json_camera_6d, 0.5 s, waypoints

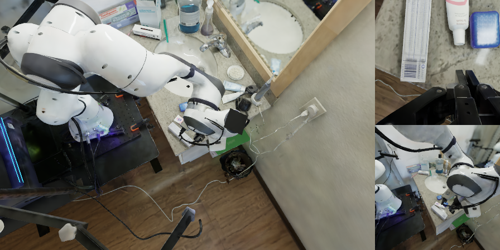R 55 26 914, -24 10 96, 62 -75 24, 6. Camera 957, 0 -30 -95
{"arm": {"position": [0.055, 0.026, 0.914], "rotation": [-0.745, -0.656, -0.119, 0.620, -0.748, 0.237], "gripper": 0.006}}

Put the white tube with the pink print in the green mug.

{"arm": {"position": [0.050, 0.020, 0.914], "rotation": [-0.751, -0.641, -0.161, 0.600, -0.763, 0.238], "gripper": 0.006}}
